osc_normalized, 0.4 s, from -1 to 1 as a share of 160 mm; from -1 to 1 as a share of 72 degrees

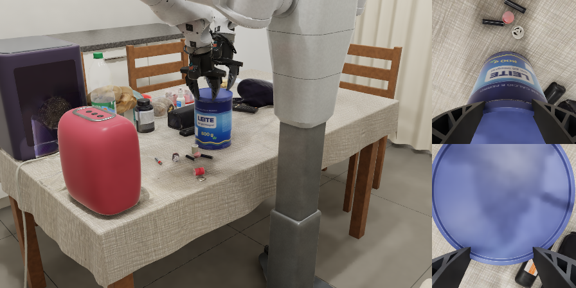R 363 -41 186, -11 23 -97, 91 42 -1, 57. L 308 77 187, 10 -22 -97, 90 43 0, 56. Camera -684 958 577, 67 -63 -39, -68 -73 0

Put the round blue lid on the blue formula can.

[0.080, -0.175, 0.064, 0.006, -0.002, 0.004, -0.99, 0.013, -0.024, 0.158, -0.002, 0.001, 0.001, -0.24]
